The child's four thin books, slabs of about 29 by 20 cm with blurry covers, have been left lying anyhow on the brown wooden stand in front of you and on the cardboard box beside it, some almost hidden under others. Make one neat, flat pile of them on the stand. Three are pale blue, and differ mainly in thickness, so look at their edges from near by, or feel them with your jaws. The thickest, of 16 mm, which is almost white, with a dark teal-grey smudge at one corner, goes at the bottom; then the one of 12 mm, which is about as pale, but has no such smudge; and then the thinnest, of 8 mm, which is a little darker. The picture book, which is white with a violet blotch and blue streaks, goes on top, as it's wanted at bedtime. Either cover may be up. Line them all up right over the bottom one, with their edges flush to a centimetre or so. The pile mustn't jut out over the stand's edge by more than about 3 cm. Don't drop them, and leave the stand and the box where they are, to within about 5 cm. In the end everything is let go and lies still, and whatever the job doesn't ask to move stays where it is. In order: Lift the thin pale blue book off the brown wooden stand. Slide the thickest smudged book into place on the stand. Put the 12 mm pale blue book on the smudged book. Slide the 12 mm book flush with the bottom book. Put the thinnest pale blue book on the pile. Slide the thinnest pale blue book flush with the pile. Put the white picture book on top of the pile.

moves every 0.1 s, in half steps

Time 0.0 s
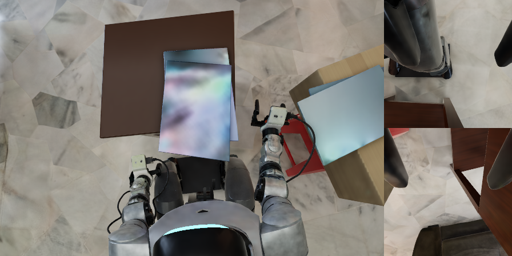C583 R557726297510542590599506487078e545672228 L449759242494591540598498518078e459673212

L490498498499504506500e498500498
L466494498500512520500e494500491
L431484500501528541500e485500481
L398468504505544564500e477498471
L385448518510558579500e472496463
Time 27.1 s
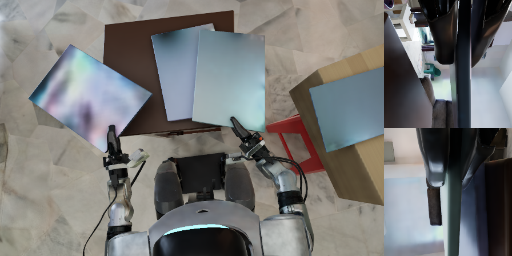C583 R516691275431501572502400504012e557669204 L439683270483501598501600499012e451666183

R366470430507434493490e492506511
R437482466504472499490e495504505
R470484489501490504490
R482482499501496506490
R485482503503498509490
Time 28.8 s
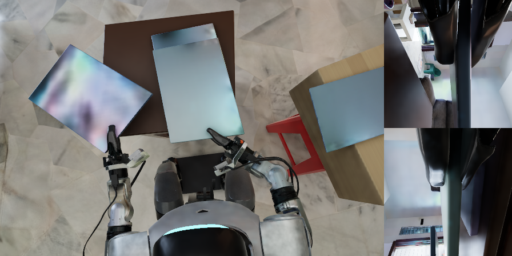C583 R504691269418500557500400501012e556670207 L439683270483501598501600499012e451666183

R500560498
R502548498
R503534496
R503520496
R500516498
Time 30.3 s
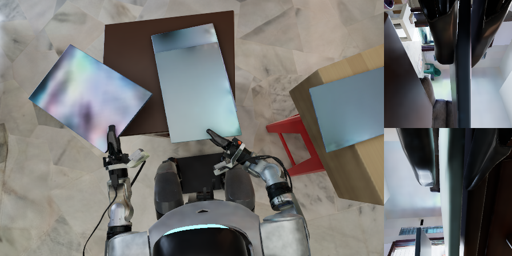C583 R504698269418500557500400500030e555671210 L439683270483501598501600499012e451666183

R506500454498472500500
R505498458498474502500e534484512
R501496462500476502500e530486513
R502494466499478504500
R504496464499478504500
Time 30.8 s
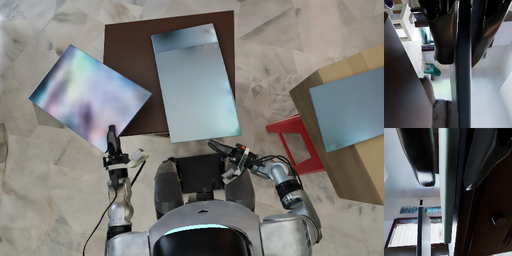C583 R505698261409500541499400500030e561668212 L439683270483501598501600499012e451666183

R503498472498484502500
R496484487498490500500
R487466502
R491468506
R497482508
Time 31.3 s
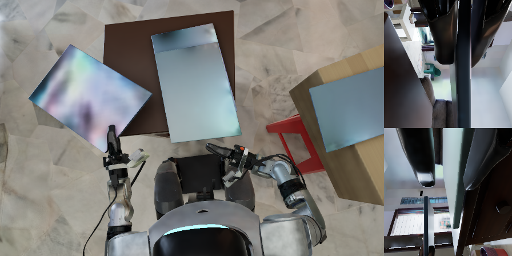C583 R503694259406501534499400500030e563667212 L439683270483501598501600499012e451666183

R503494505
R504498503
R504496503
R504498503
R504498503
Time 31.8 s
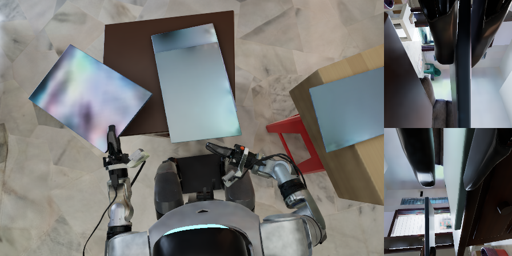C583 R504694259406500535500400500030e563667212 L439683270483501598501600499012e451666183

hold
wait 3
R496502513502508500500e492504499
R484500546504522501500e474516499
R473500585506542499500e449528501
R471500609504554499500e434532505
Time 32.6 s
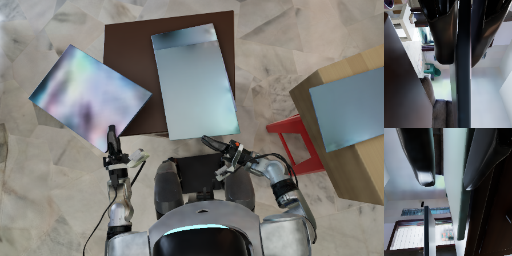C583 R500694267412499548501400500030e558670212 L439683270483501598501600499012e451666183

R482498613500556498500e433526509
R493500584496542497500e450516507
R500500545498522498500e475508506
R501498518500510498500
R498496510
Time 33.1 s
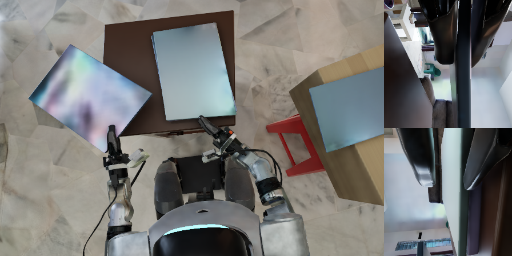C583 R499695279425501566500400502030e549673212 L439683270483501598501600499012e451666183

R497494508
R495494505
R495494505
R495494503
R496494501
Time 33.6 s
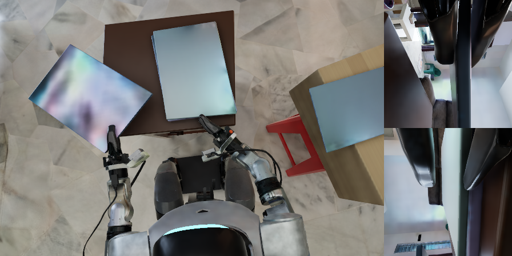C583 R499695280426501567500400502030e549673212 L439683270483501598501600499012e451666183

R496496501
R496498501
hold
hold
hold
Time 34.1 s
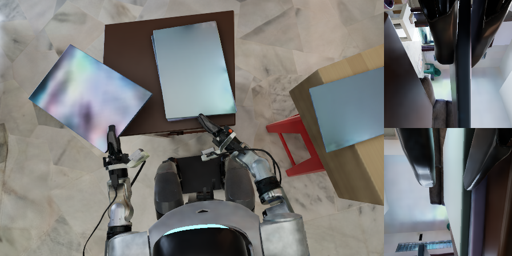C583 R498694280426501567500400501030e549673212 L439683270483501598501600499012e451666183

hold
R514494490501508508500e501500482
R552480473506530525500e498496443
R589464455511552539500e496488408
R592460459514552535500e493484415
R556470481511532518500e496490455
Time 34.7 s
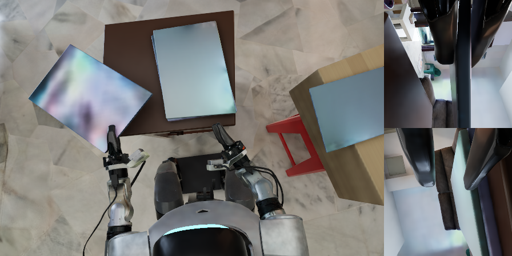C583 R511690273446485583517402494030e548672200 L439683270483501598501600499012e451666183

R521484496507512507500
R506496499
R503500496
R503504496
R501504496
R501504496
R501504496
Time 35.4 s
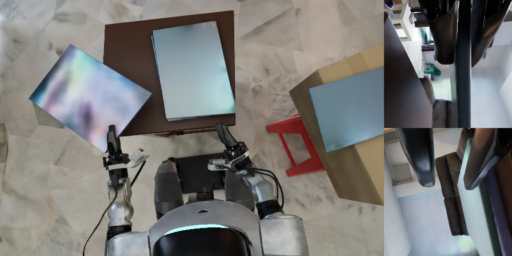C583 R513688273450482584519402490030e548671199 L439683270483501598501600499012e451666183

hold
hold
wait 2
R521506508498510500500e500500500
R576522528494536499500e498500500
R659546542486574500500e496500499
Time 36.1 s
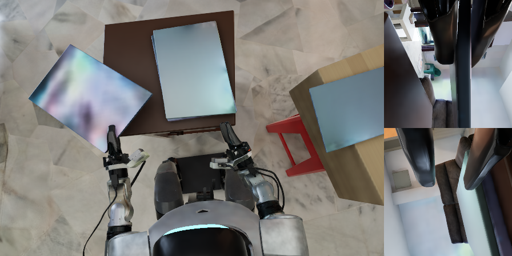C583 R519691276460484590518402491030e548671199 L439683270483501598501600499012e451666183

R740570532478608496500e492502497
R794588489471630493500e491502496
R709562476479592494500e494500497
R707564433475592492500e494500497
R704566394471598491500e494500497
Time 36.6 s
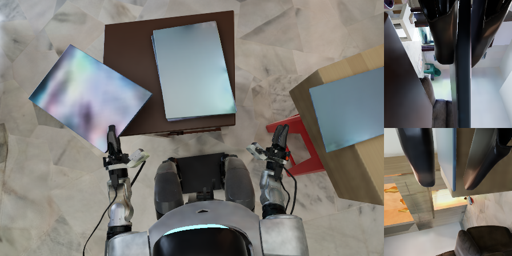C583 R567706272533502594511401498030e546671198 L439683270483501598501600499012e451666183

R707568364468604488500e494500497
R640546385475576492500e496500497
R571522433487540496500e498500498
R527506472494514497500
R512500492
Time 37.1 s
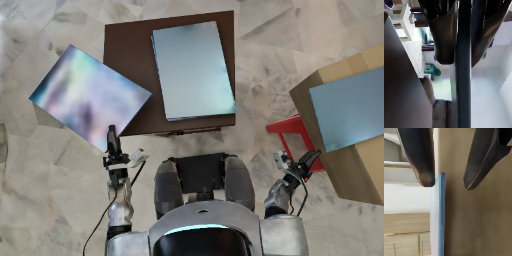C583 R588714255568512573509401507030e545672198 L439683270483501598501600499012e451666183

R507498497
R507498497
R507498497
R505498497
R504498499
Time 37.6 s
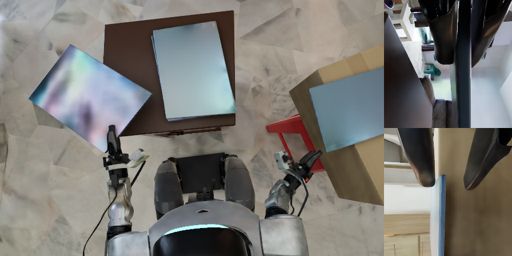C583 R589714255568511572509401508030e545672198 L439683270483501598501600499012e451666183

hold
hold
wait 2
R511502516e509504516
R540506548498498500500e530506548
R568504573e547506579
